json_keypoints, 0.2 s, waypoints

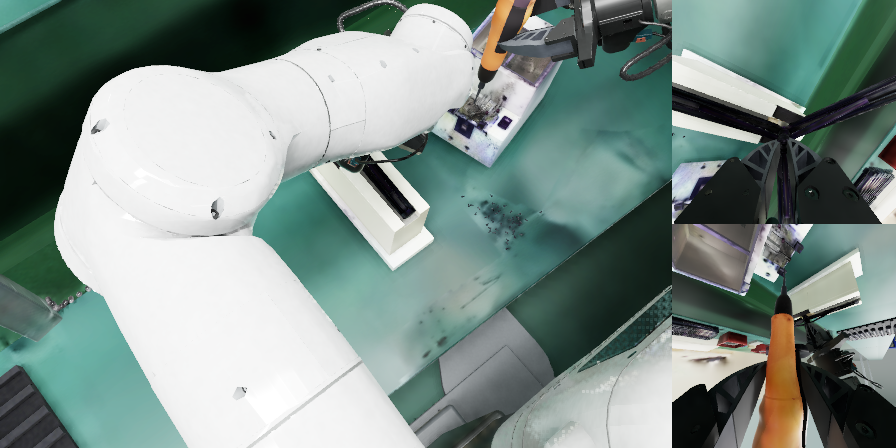R 381 -263 275, 58 63 -51, -74 68 -1, 35. L 437 -78 143, 36 0 -93, 83 45 32, 13. Camera 107 203 860, 31 -24 -92, -61 -79 0
{"right": {"points": [310.8, -338.7, 335.9, 401.0, -281.3, 275.0, 360.7, -244.4, 274.6]}, "left": {"points": [394.0, -77.3, 254.6, 451.0, -70.5, 147.9, 423.9, -85.3, 137.5]}}

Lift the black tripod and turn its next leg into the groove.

{"right": {"points": [310.9, -338.8, 336.1, 388.3, -269.7, 275.1, 373.6, -256.2, 274.9]}, "left": {"points": [393.6, -77.6, 246.7, 444.7, -73.6, 137.8, 428.0, -82.7, 131.4]}}
